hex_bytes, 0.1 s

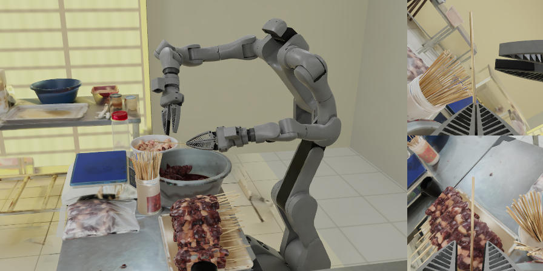R -130 551 1569, 3 75 -66, -76 44 47, 32. L -58 616 1592, -99 15 2, -11 -81 58, 0. Camera 905, 0 34 94, 100 0 0

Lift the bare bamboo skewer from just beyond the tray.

806801800800800800BA9800800800800800800FFF
